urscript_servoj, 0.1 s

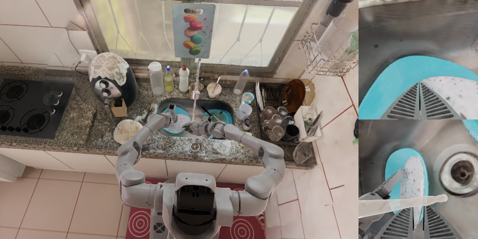R joints 6 -43 -90 -88 151 -10 -22, 560 49 77, 33 62 -71, -35 -62 -70, 20. L joints 11 29 53 -71 -69 42 26, 687 135 26, 58 -12 -81, -20 -98 0, 0. Camera -115 49 1420, 48 3 -88, 7 -100 1
servoj([0.1092, -0.7478, -1.5787, -1.5387, 2.6326, -0.1672, -0.3798]) # right
rq_move(212) # right
servoj([0.1858, 0.5021, 0.9290, -1.2379, -1.2057, 0.7267, 0.4625]) # left
rq_move(255) # left

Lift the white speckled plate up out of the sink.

servoj([0.0954, -0.7662, -1.5792, -1.5438, 2.6109, -0.1695, -0.3285]) # right
rq_move(240) # right
